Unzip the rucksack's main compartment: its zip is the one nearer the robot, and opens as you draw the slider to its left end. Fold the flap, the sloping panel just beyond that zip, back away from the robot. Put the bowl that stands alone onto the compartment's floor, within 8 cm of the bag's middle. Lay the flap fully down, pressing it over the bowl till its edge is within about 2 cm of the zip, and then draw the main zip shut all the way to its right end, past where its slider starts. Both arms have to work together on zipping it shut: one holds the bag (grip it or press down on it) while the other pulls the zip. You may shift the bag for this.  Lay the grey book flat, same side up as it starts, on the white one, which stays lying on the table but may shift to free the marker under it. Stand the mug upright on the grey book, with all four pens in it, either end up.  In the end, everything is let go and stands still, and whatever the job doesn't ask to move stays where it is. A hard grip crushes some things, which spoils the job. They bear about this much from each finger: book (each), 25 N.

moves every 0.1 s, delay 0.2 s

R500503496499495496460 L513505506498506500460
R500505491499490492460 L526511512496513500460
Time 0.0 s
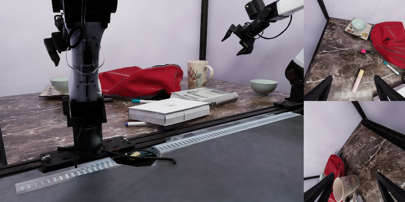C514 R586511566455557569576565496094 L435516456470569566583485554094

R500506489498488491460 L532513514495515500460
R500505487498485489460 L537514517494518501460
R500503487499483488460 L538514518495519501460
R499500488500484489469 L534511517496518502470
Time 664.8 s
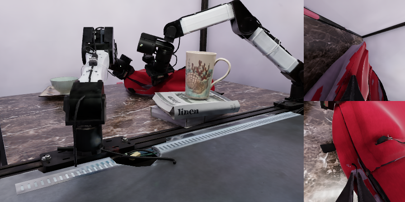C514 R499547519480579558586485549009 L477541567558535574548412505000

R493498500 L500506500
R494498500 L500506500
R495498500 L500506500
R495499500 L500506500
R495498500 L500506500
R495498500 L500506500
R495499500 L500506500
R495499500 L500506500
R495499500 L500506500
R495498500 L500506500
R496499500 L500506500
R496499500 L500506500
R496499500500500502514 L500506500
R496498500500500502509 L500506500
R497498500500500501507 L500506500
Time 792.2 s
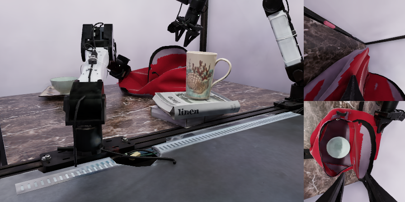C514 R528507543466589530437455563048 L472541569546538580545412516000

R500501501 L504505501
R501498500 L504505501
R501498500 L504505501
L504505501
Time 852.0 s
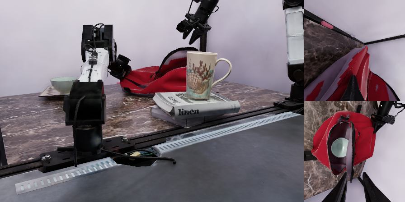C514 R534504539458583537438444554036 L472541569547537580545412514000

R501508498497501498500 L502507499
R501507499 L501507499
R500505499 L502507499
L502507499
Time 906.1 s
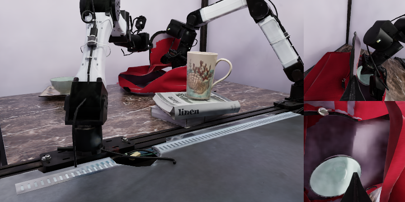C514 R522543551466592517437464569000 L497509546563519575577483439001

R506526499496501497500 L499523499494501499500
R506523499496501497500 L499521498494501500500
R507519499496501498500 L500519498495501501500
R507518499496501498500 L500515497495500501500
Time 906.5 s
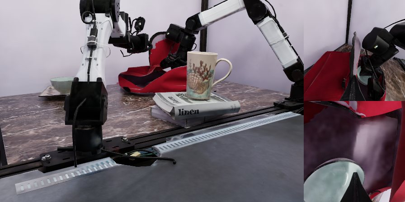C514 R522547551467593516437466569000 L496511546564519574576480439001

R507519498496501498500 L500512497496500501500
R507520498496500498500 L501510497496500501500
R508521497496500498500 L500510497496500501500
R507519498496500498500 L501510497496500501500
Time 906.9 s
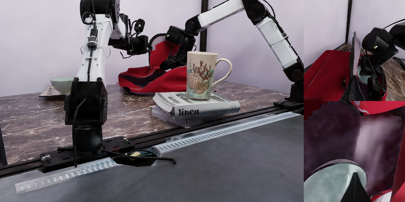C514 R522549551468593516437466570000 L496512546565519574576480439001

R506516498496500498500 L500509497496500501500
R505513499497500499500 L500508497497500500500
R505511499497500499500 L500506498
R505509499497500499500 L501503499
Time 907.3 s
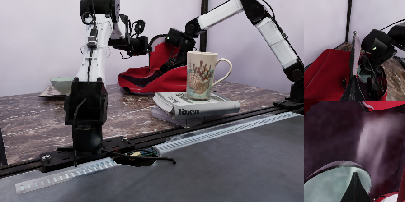C514 R522551551468594515436467570000 L496514546564522573576480439001

R506510498497500499500
R506510498497500499500 L501498500
R505508498 L501498500
R501503499 L501498500
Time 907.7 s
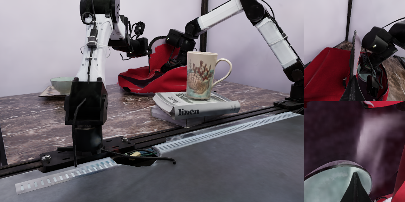C514 R524553551469594513436469571000 L496515546564522573577479439001

L501498500
L501498500
L501498500
L501498500
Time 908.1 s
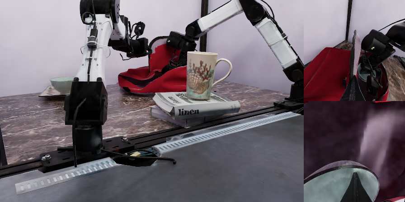C514 R524553551469594512436470571000 L496515546564522573577479439001

L501497500
R493497505503501503500 L501496500
R487495510505501506500 L500494500
R486495511506501507500 L500494500
R488496510506501507500 L500495500
R491498509506501506500 L501494500
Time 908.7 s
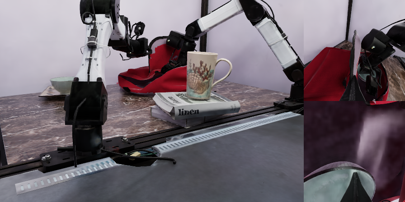C514 R522552552466593514438466570000 L496515546564523573577478439001

R492498509506501505500 L501494500
R492496509506502505500 L500494500
R492494510507502505500 L500494500
R493495510507502505500 L500494500
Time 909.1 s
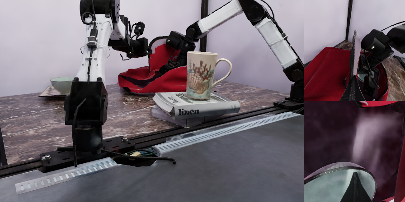C514 R519553553461591517439461569000 L496515546564523573577478440001

R494495510507502505500 L501495500
R494493510506502505500 L500495500
R494493509506502505500 L500494500
R494492510506502505500 L500494501
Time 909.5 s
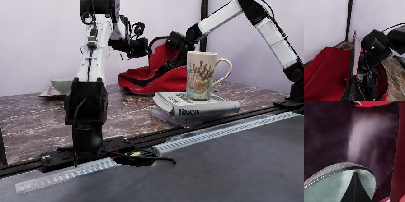C514 R517553555458588520441456568000 L496515546564523573577478440001

R495493510507502505500 L500495500
R496493509506502504500 L500495500
R497493509506502504500 L500495501
R498493508506502503500 L500495500
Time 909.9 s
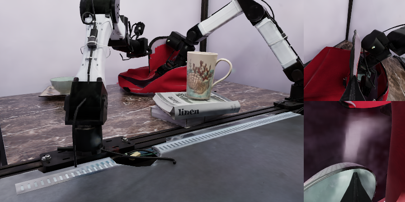C514 R516554556454586522443453567000 L496516546564523573577478440001

R499495508505502503500 L500495500
R500495507505502502500 L500495500
R501496507504502502500 L501495500
R502496506504502501500 L501495500
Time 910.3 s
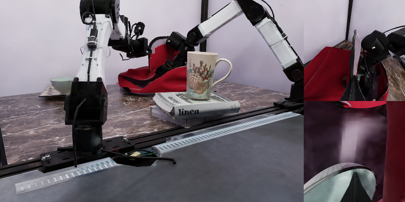C514 R514553557452584524445450566000 L496516546564523573577478440001

R503497505504502500500 L500495500
R503497505503502500500 L500495501
R504497505503502500500 L500495501
R504497504503502500500 L500495500
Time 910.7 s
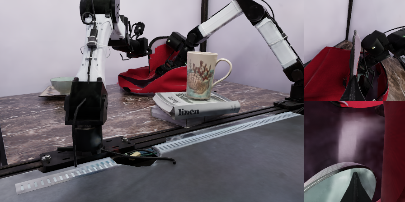C514 R514553558451584525445448566000 L496516546564523573577478440001

R504497504503502500500 L500495500
R504497503502502500500 L500495500
R503497503 L500496500
R503497502 L500496500
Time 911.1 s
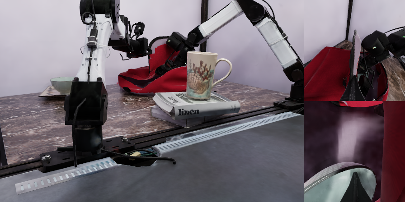C514 R514553558451583526446447566000 L496516546564523573577478440001

R502497502 L500496500
R501497501 L501496500
R501497500 L501496500
R501497500 L500496500
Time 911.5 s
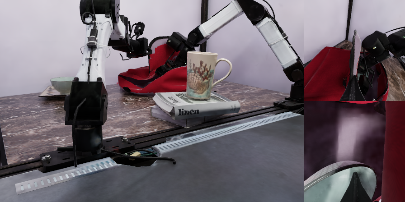C514 R515553559452583528446447565000 L496516546564523573577478440001

R501497500 L500496501
R500497500 L500496501
R500497500 L500496500
R500497499 L500496500
R499497499 L500496500
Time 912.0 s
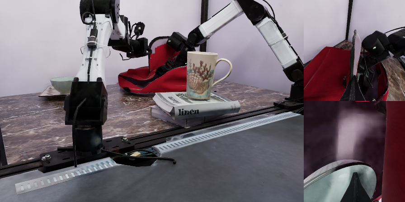C514 R515553559452583528446447566000 L496516546564523573577478440001

R499497498 L501496500
R499497499 L500496500
R498497499 L500496501
R498497500 L500496501
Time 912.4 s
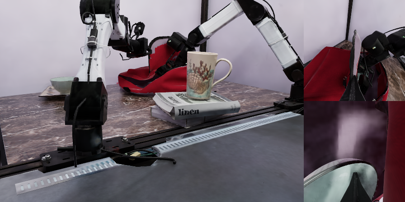C514 R515554559453583528446447566000 L496516546564523573577478440001

R498498500 L500496500
R498498500 L500497500
R499498500 L500497501
R511501492498499495500 L500497500
R524504484495499490500 L500497500
R535508476492498486500 L500497500
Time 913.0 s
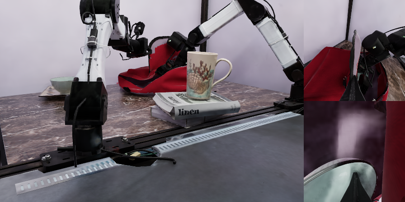C514 R515553559453584528446448566000 L496515546564523573577478440001

R540499475492496480500 L500498501
R541491476492493475500 L500498501
R532477482496491476500
R523463487500490479500
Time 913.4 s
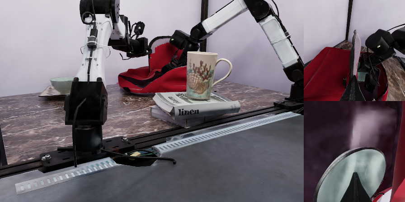C514 R525552553464591521440460569000 L496515546564523573577478440001

R516457487503491486500
R512455485505492491500
R508451483507493497500
R504446485508493502500
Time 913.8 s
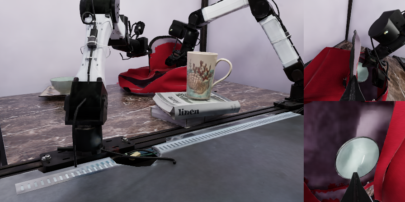C514 R529538552474594522433466566000 L496515546565523573576478439001

R502446486508494505500
R502449486507495507500
R504454484507495507500
R506457482506495506500
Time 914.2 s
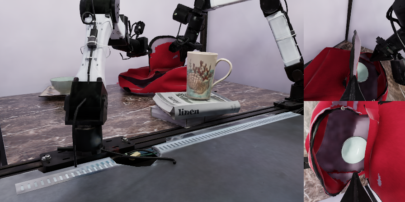C514 R531521549468591528433458562000 L496515546565523573576478439001

R505474485504496503500
R503493489502496499500
R500508493500497496500
R498516495499497494500
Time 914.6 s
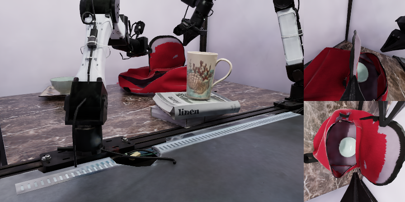C514 R533507546458585532437447558000 L496514546565523573576478439001

R498516495499497494500
R497515495500497495500
R496515496500497495500
R496514498500498496500
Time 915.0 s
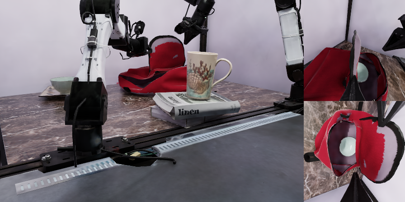C514 R533507545460586532437448558000 L496514546565522573576478439001

R497511500499499497500
R499506501
hold
R501498500
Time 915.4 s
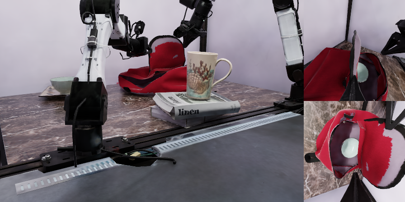C514 R532511545463587531433452557000 L496514546565522573576478439001

R501497500
R501498500
R501498500
R501498500
R501498500
R501498500
R501498500
R500497500
R500497501
R500497501
R505495498497508503500 L500500500504499504500
R510494496494515505500 L500499501508499507500
R512491495491522507500 L501500500509499508500
R512487494489526508500 L502502498509498509500
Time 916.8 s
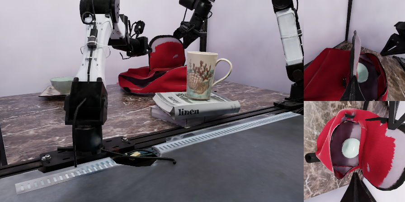C514 R533511544463588531436452560000 L496514546565522573576480439001

R510486495489529509500 L503505496508498509500
R509486495488530509500 L504507494507499509500
R507482495489531511500 L504509494505499508500
R506478495489531512500 L504511493504499508500
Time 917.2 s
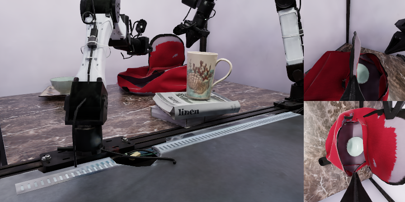C514 R537511542466589530454457577000 L497513546563519575578490438001

R505475496490531513500 L504513493502499506514
R504475496491530513500 L503514493500499505512
R502479497493523511500 L502515493498499503509
R501481497493523511500 L505523490493500503500
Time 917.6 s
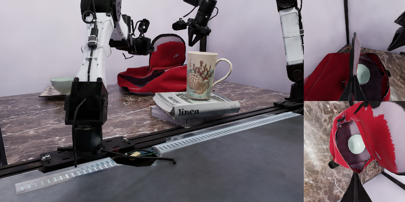C514 R539508541467590530480463591000 L498511546561515577578499438013

R499481498493524511500 L507530489490501502500
R498482499492527513500 L507533489489501502500
R497482499491528514500 L507533489489502502500
R498485498491529514500 L506532490489502502500
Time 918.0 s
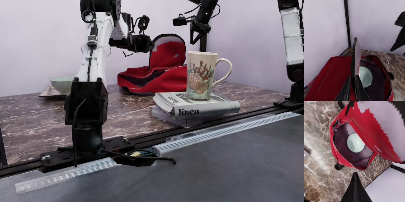C514 R540506540467590530502469595000 L497509546561513578579502439013

R499486498491530514500 L506530490490502502500
R500486498490530514500 L506530490490501501500
R500488498490530514500 L506530490489501501500
R500490498490529513500 L505527492490501501500
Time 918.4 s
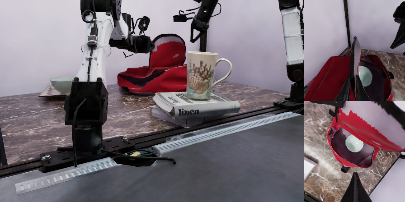C514 R540504540466589530529479593000 L498510545561514578579502439013

R501492498490529512500 L504519494492501501500
R501494498491526511500 L501513496494501501500
R502495498492523509500 L500511497496500501500
R501496498494516507500 L500506499
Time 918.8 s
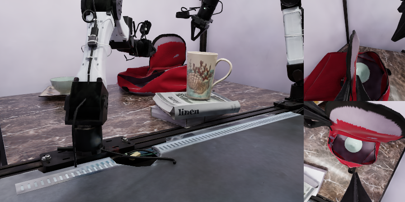C514 R540502540465589531554491584000 L499515544561520577578498438013

R500496499497510505500 L500502500
R500496499499506503500
R499497499499504502500 L500498501
R499496499500503502500 L500497501
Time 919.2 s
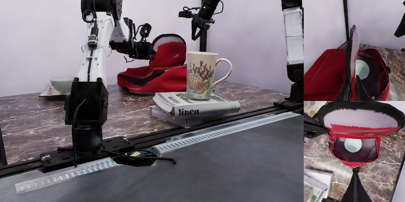C514 R540502539466589531563497577000 L499518543561523576579497438013

R499496499 L500497501
R499496499 L500497501
R499497499 L500497501
R499497500 L500497501
